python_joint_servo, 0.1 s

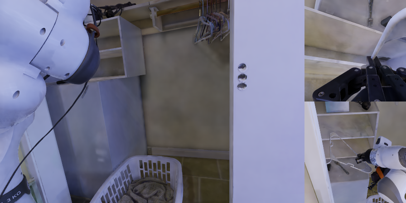R joints 108 -71 -36 -122 -55 109 17, 397 256 1053, 44 64 -63, -83 56 -1, 5. Camera 63 -589 835, 69 69 -20, 69 -72 -10
arm.servo_j([1.892, -1.245, -0.623, -2.125, -0.960, 1.910, 0.297])
arm.gripper.move(0.005)

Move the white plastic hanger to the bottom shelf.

arm.servo_j([1.830, -1.314, -0.569, -2.254, -0.960, 1.920, 0.368])
arm.gripper.move(0.000)
